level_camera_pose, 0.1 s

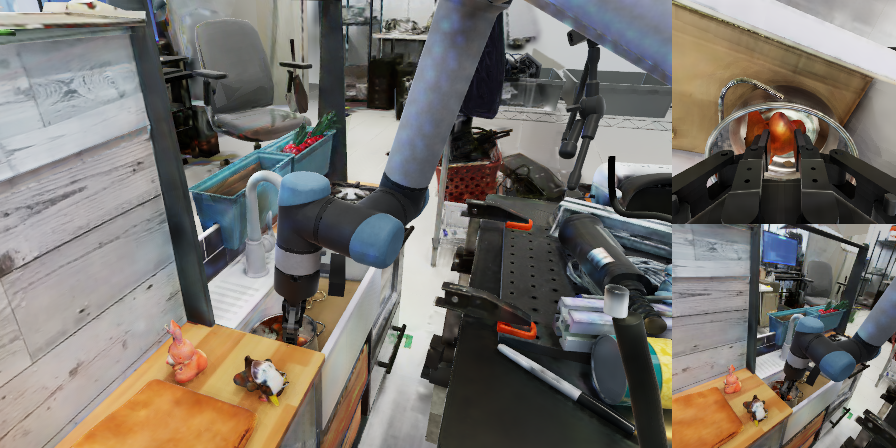R -79 528 602, -11 99 -1, -2 -1 -100, 20. Camera 587, 0 45 89, 100 0 0
R480632401489599499498499400020

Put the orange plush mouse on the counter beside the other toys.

R480632401489599499498499400000
